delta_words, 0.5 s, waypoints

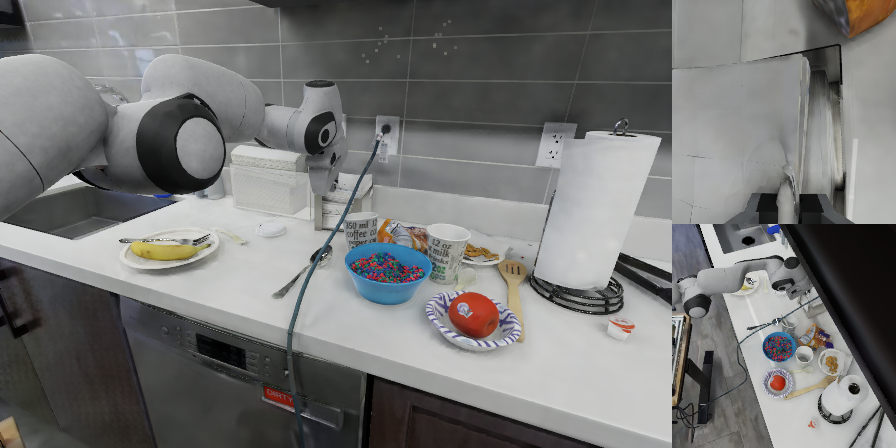R -4 263 923, 11 93 36, -30 38 -88, 10. Camera 400, 1 38 92, 100 -1 0

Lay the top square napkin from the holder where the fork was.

R left 2 near 8 tipaway 0 close 5
